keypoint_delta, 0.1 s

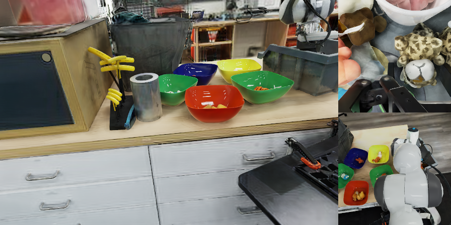R 595 356 929, 2 97 -25, -98 6 17, 57. Camera 397, -4 48 88, 100 8 0

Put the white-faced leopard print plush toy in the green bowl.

R500510500495501501504501498
